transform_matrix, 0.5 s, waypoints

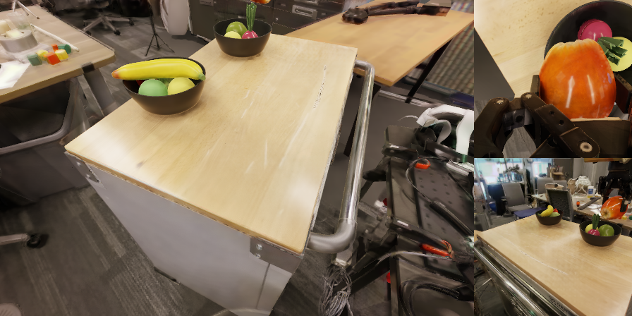R 659 -278 161, 1 -2 -100, 41 91 -2, 71. Camera 407 443 300, 27 -62 -73, -91 -40 0
matrix: -0.912 0.410 0.007 0.659 0.410 0.912 -0.024 -0.278 -0.016 -0.019 -1.000 0.161; gripper: 0.071

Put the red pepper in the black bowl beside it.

matrix: -0.878 0.478 -0.002 0.669 0.478 0.878 0.000 -0.278 0.001 -0.001 -1.000 0.108; gripper: 0.031
